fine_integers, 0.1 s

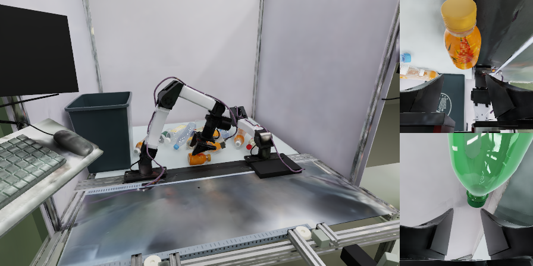R 767 -213 47, 97 -6 -25, -25 -1 -97, 55. L 59 57 93, 9 34 -94, -99 8 -7, 86. Camera -994 251 608, 91 -19 -37, -22 -98 -2
76710,-21324,4694,-13795,14285,-11308,5521,5943,5710,9348,-19282,20585,2705,8580

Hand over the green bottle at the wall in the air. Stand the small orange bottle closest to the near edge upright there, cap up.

76593,-22090,2725,-13813,14630,-11179,5488,6372,4805,4787,-19686,20579,2385,8660
